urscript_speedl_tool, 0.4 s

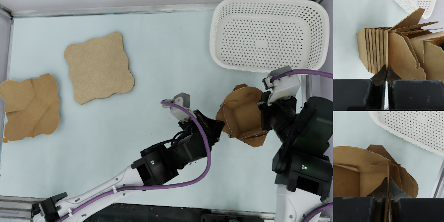R 167 655 87, -23 65 72, 95 0 31, 1. L 59 711 35, 50 59 63, 66 -74 17, 2. Camera 872, -13 99 10, 99 13 0

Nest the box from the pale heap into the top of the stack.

speedl(in_tool([-0.035, 0.024, 0.025, 0.13, 0.05, 0.18]), a=5) # right
rq_move(255) # right
speedl(in_tool([0.000, 0.000, 0.000, 0.00, 0.00, 0.00]), a=5) # left
rq_move(255) # left
